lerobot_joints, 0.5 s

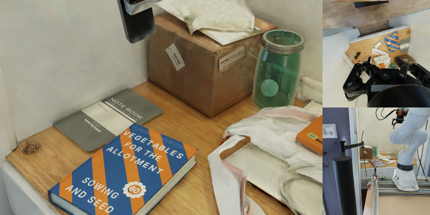R joints 0 -45 -3 -143 2 111 3, 372 -5 438, 22 8 -97, 8 99 10, 88. Camera 220 -306 574, 45 69 -57, 84 -54 0
{"j1.pos": -0.2, "j2.pos": -44.7, "j3.pos": -2.8, "j4.pos": -143.2, "j5.pos": 2.4, "j6.pos": 111.1, "j7.pos": 2.6, "grip.pos": 100}

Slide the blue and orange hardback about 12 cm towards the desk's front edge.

{"j1.pos": 6.2, "j2.pos": -17.2, "j3.pos": -1.4, "j4.pos": -132.0, "j5.pos": 1.6, "j6.pos": 127.5, "j7.pos": 2.4, "grip.pos": 100}
